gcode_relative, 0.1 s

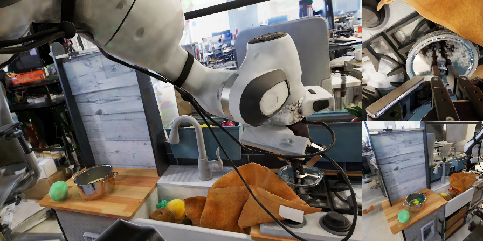R 733 -395 81, 27 -14 -95, 48 88 0, 16. Camera 171 -366 420, 86 41 -30, 37 -91 -18

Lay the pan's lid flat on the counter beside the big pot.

G91 G1 X-1.4 Y0.9 Z13.6 A0.0 B0.0 C0.0 S0.3
